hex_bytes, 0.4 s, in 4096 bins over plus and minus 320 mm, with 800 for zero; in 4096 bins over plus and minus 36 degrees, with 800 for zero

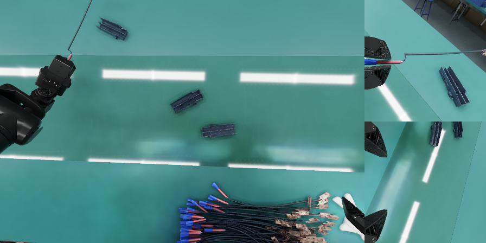R 434 504 -152, -21 82 53, 94 1 35, 92. L -475 631 267, -16 64 75, 67 63 -40, 9. Camera 725, -6 100 6, 100 6 0

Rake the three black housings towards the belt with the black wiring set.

8008008008008008000007678C97F07DA5895A7FFF
